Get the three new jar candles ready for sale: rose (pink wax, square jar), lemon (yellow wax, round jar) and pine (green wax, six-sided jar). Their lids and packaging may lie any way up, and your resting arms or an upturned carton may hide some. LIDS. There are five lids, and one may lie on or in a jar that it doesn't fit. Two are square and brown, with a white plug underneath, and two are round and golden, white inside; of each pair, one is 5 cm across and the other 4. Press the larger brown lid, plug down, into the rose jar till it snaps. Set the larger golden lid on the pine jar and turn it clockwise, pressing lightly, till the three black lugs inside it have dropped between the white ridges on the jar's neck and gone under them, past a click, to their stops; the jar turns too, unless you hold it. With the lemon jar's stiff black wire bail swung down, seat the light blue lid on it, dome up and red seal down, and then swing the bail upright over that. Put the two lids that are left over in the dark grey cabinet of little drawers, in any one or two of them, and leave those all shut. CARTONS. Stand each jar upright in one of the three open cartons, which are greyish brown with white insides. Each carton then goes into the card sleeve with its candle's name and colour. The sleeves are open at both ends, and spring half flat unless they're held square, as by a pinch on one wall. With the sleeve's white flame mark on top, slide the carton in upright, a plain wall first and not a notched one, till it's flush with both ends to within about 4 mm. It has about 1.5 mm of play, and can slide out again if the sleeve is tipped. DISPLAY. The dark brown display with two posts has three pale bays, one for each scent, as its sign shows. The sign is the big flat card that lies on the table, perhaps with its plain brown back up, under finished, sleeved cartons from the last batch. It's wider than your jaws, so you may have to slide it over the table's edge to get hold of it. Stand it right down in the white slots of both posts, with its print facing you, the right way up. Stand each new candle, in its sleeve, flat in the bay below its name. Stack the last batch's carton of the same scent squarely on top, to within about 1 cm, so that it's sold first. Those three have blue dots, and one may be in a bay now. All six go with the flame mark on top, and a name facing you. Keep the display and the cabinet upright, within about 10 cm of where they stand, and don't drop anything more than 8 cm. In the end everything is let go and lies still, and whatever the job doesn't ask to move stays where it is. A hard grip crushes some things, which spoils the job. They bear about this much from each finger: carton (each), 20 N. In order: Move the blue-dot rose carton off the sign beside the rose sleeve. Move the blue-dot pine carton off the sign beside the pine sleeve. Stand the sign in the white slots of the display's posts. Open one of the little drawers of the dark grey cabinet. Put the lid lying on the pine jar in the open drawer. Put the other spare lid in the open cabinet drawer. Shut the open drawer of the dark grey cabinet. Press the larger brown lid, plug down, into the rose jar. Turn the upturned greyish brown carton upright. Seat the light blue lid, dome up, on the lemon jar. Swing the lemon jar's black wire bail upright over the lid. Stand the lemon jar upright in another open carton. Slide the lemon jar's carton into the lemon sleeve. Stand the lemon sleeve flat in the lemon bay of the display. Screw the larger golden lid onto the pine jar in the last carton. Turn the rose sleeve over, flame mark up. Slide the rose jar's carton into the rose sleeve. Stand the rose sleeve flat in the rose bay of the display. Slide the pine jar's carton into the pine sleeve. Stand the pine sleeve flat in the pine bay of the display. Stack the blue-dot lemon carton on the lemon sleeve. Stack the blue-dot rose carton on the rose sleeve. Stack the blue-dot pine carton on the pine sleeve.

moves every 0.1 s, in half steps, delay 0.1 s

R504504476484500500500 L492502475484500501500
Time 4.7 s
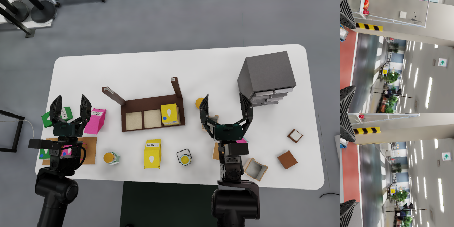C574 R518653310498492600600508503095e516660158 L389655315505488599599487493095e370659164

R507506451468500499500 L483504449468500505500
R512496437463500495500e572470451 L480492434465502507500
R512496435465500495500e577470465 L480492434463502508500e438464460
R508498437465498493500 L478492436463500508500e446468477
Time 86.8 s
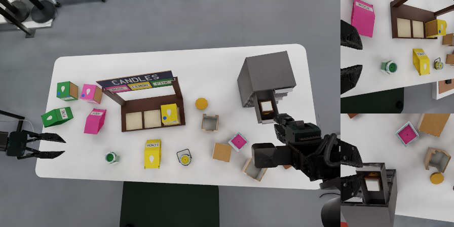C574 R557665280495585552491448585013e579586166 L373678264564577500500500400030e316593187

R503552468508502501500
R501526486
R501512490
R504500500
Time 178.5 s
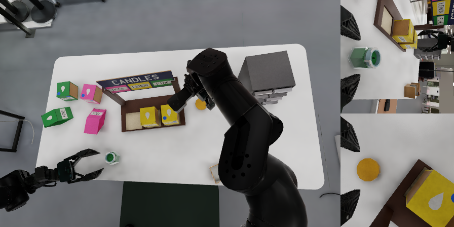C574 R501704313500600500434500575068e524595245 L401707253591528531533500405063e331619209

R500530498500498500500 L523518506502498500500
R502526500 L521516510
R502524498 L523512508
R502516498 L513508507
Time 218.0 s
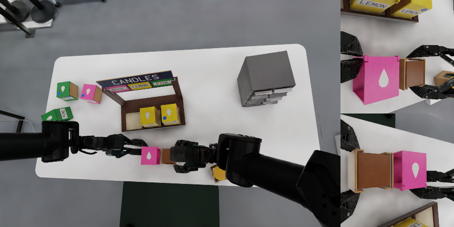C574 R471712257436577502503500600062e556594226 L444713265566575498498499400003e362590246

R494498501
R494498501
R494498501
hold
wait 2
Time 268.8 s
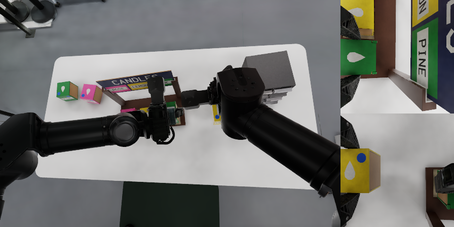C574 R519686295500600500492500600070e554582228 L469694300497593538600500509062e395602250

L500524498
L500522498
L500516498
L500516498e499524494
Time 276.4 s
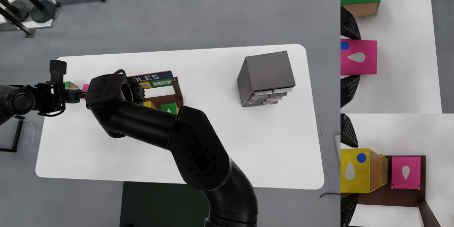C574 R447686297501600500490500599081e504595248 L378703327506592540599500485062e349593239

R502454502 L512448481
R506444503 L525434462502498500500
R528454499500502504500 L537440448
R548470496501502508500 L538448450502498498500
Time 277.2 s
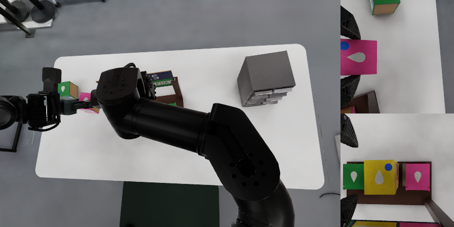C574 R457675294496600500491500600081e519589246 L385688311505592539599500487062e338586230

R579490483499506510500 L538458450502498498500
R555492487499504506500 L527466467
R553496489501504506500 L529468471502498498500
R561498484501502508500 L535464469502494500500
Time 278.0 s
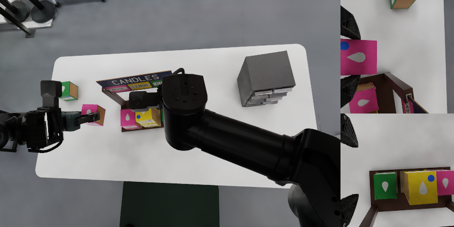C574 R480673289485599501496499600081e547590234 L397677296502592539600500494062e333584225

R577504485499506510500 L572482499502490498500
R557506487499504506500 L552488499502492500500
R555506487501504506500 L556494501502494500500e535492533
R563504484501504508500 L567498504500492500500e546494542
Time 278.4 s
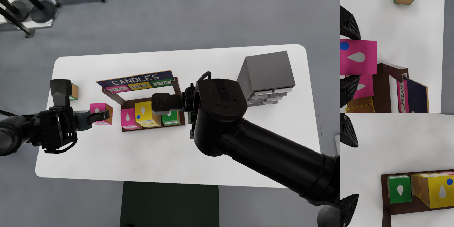C574 R492674286480598500498499600081e557591225 L408675296499592540600500502062e339584231

R579506483499506508500 L575500503500494500500
R557506487499504506500 L555500503
R549506489499504506500 L538502502502498500500
R543504490499502506500 L529502505502496500500
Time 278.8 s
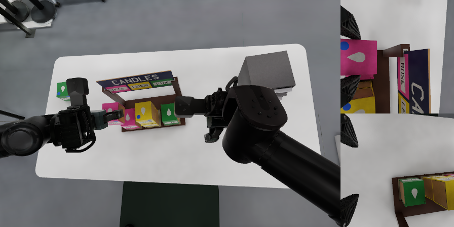C574 R503674283475597501500499600081e565591216 L419675296498592540600500506062e347584238

R545504492500504504500 L528504503
R537504492500504504500 L522502504
R529504493 L518500502500498500500
R522504496 L514498505
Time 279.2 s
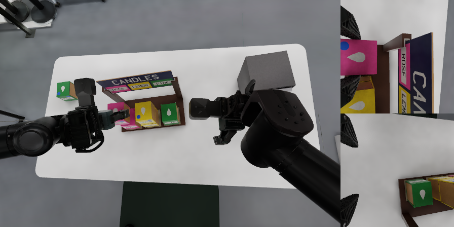C574 R510675281472596501502499600081e569592210 L424676296497592540600500507062e351585240

R518502496500502502500 L508500503
R518502496 L502500504
R520502496 L502502504
R518502496498502502500 L502502504
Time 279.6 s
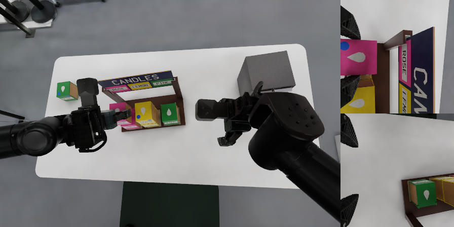C574 R513675281471596501502499600081e570592207 L425677296497592540600500508062e352586241

R518502496 L502504502
R514502499e505510487
R508502499e503510492
L502496504
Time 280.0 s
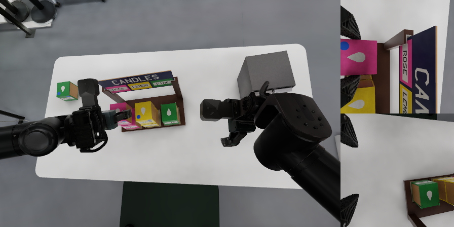C574 R516675280470595501503500600081e571592206 L425678296497592540600500508062e352586241

R504500500 L502496504
R504500502 L502496504
R504500500 L502496502
L500498502
hold
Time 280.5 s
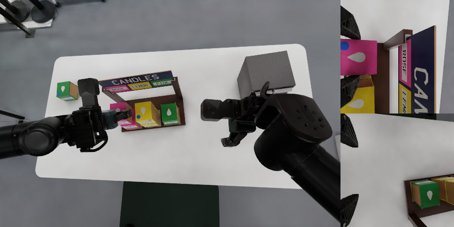C574 R516675280470595501503500600081e571593206 L425678296497592540600500508062e352586241

hold
hold
L502508500
L504514502
L504520500
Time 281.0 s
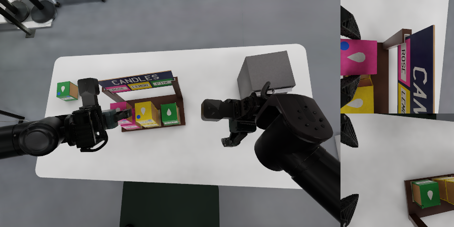C574 R516675280470595501503500600081e571593206 L425678297497591541600500508062e353586241

L502520498
L500516496
L500516498
L498518498
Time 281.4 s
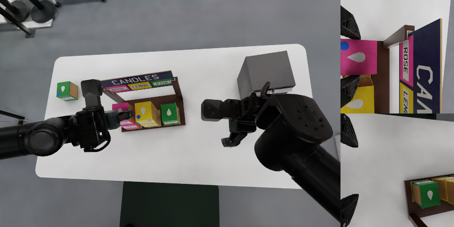C574 R516675280470595501503500600081e571593206 L426681297497591540600500508062e354588242

L498518496
L498512496500498500514
L500506498500498500507
L500506496498500500505
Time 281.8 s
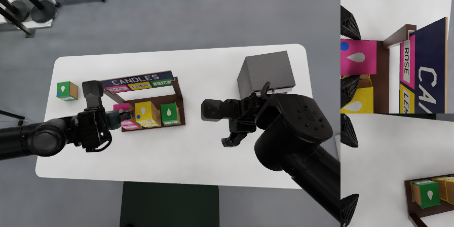C574 R516675280470595501503500600081e571593206 L426682297497591541600499509066e354589242

L499506494
L500504496
L500504496
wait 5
L499486494
L501472488
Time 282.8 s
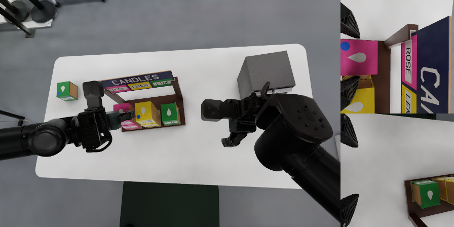C574 R516675280470595501503500600081e571593206 L426683296497592540600500509069e353588242

L489448489502500500509
L475436488502500500509
L434446508504500500508
L402460527
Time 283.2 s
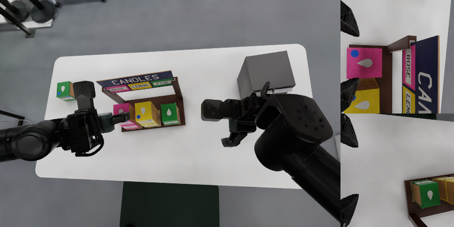C574 R516675280470595501503500600081e571593206 L422674293497592540600500508076e348585238

L379484537
L379498541504496500500
L377514542506496501500
L379522541506498501500
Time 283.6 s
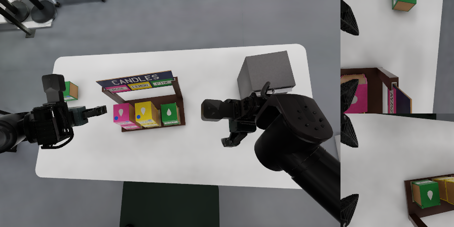C574 R516675280470595501503500600081e571593206 L400672300497591542600500507078e336582228

L381532541e473498466
L384534545504496500500e482498476
L384536551504496502500
L386542553
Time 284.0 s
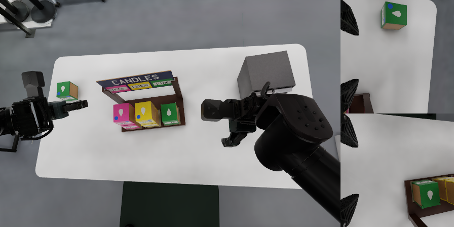C574 R516675280470595501503500600081e571593206 L378679309498589545600499507078e331583222

L391544558
L393548558502496502500
L405544553
L414542544
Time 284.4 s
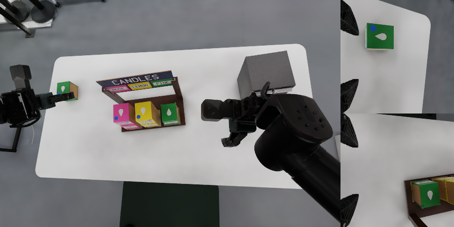C574 R516675280470595501503500600081e571593206 L358687320497588547600499508078e333585224

L439528534
L456520524
L479510512
L490504503
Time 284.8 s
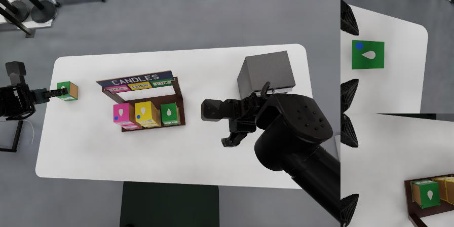C574 R516675280470595501503500600081e571593206 L348692327496588546600499509078e336587229

hold
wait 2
L497516508
L496528516
L497526514
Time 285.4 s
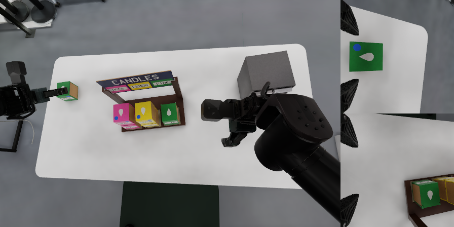C574 R516675280470595501503500600081e571593206 L347694328497588546600499509078e338588230

L497522510
L497520510
L497520510
L499512506
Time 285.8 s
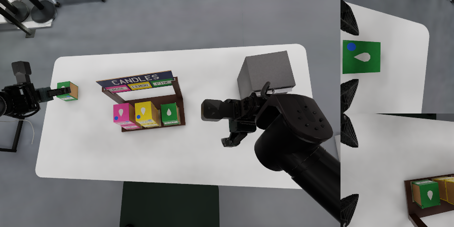C574 R516675280470595501503500600081e571593206 L346699330496589546600499509078e341591233

L499510506
L499510506
L499512508
L499514508
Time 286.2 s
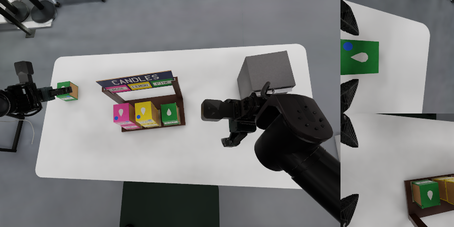C574 R516675280470595501503500600081e571593206 L346701331496589546600500509078e343593234

L499510506
L498504502500500500494
L498500500500500500494
L500500500500500500488
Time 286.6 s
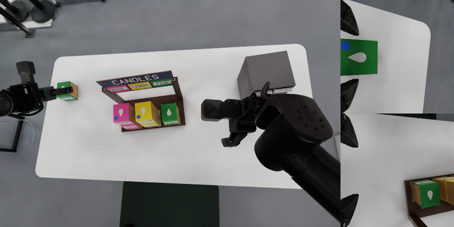C574 R516675280470595501503500600081e571593206 L346703332496589546600500509076e344594235

L500500500500500500488
L500498500500500500488
L500498500500500500488
L500500500500500500488
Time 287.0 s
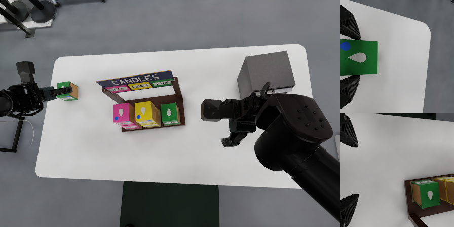C574 R516675280470595501503500600081e571593206 L346703332496589546600500509063e344594235

L500500500502500500488
L500500500502500500494
L500500500500500500494
L500500500500500500494
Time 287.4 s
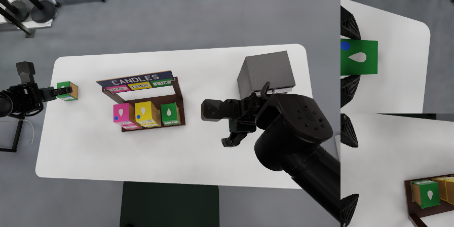C574 R516675280470595501503500600081e571593206 L346703332496588547600499509062e344594235

L500500502500500500504
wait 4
L500484500
L500468500
L523442484
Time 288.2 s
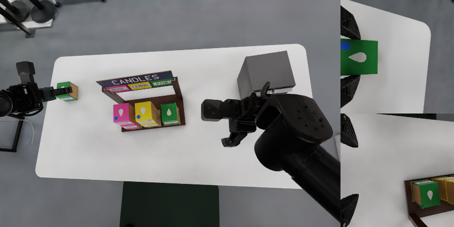C574 R516675280470595501503500600081e571593206 L346702332496589546600500509062e343593234

L547428467
L580422450
L591422443
L597422439
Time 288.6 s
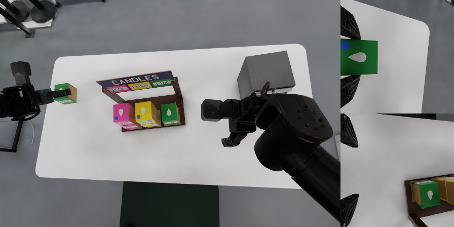C574 R516675280470595501503500600081e571593206 L355690323495589545599501510062e336586228

L595422437
L595422437
L595422437
L595422437
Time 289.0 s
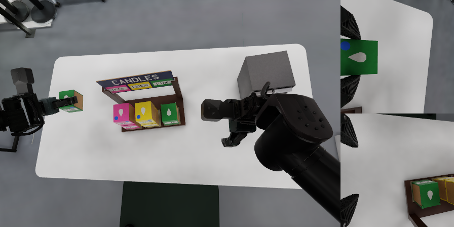C574 R516675280470595501503500600081e571593206 L373676309495589545599500510062e330582220

L595424437
L597430441
L597434447
L605444460
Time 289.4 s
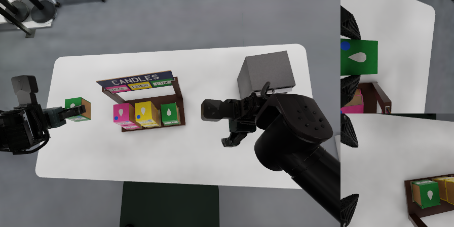C574 R516675280470595501503500600081e571593206 L391663296495589546599500510062e329579219

L612454469e549462554
L621468483e571458570
L622478493
L627486504
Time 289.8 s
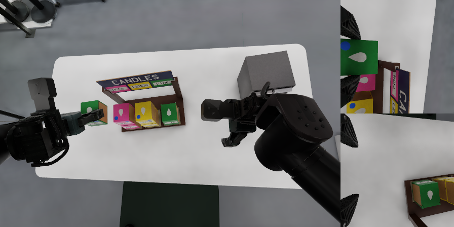C574 R516675280470595501503500600081e571593206 L413655291496589546599499510062e340573229

L629492510
L632494514
L634496512e624488555
L634496514e627492544
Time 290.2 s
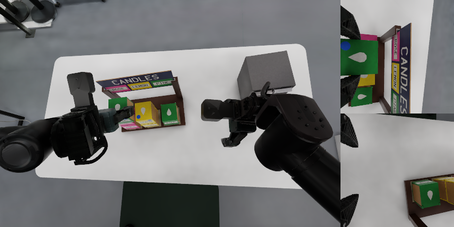C574 R516675280470595501503500600081e571593206 L438654293496589546600500510062e361571243

L632494514
L620500515
L612508514
L576532515
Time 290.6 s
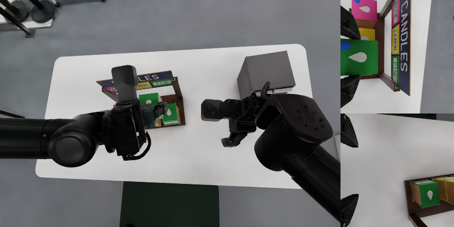C574 R516675280470595501503500600081e571593206 L463654295496589546600500509062e384572250

L548552516e549556509
L512576517e521568508
L497590512
L491580511
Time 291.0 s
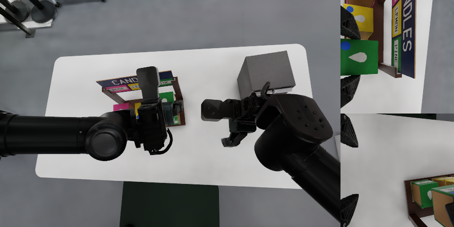C574 R516675280470595501503500600081e571593206 L471665299497588547600499509062e393580251

L489566509
L494540505
L496524500e500528500
L502508502e498520500
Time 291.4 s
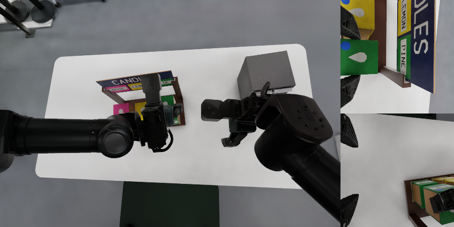C574 R516675280470595501503500600081e571593206 L470677300496588547600500509062e394587252

hold
hold
L500496502
L500496502
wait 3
L498508500
L496516500
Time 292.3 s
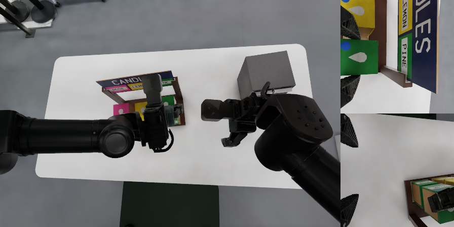C574 R516675280470595501503500600081e571593206 L470677300496588547600499509062e394589252

L496520498
L496520498
L498516500
L498516498
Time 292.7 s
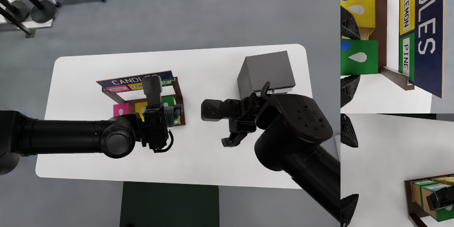C574 R516675280470595501503500600081e571593206 L469680300496588547600499509062e394591252

L500516498e498524498
L502516498e498526498
L502512496498500500514
L500504498498500500507
